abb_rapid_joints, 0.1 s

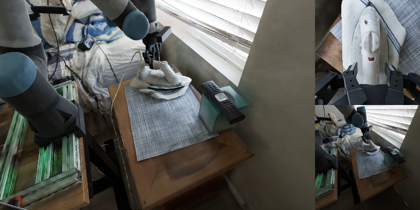R joints -177 -69 128 -148 -90 53, 445 160 140, 0 0 -100, -76 -65 0, 52. Camera 248 -468 559, 18 65 -74, 91 -39 -13
MoveAbsJ [-176.6,-69.5,128.0,-148.5,-90.2,53.1], vmax, fine, tool0;
g_MoveTo 52.1;

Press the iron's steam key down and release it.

MoveAbsJ [-177.3,-74.5,126.8,-142.2,-90.2,52.3], vmax, fine, tool0;
g_MoveTo 35.1;
